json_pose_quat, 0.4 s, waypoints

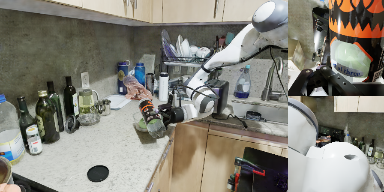R 574 -45 125, 55 84 -1, 17 -13 -98, 74. Camera 211 573 483, 51 -80 -32, -84 -54 1
{"arm": {"position": [0.574, -0.045, 0.125], "rotation": [0.648, -0.700, 0.128, -0.271], "gripper": 0.074}}

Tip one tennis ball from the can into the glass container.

{"arm": {"position": [0.587, -0.013, 0.136], "rotation": [0.504, -0.741, -0.061, -0.439], "gripper": 0.035}}
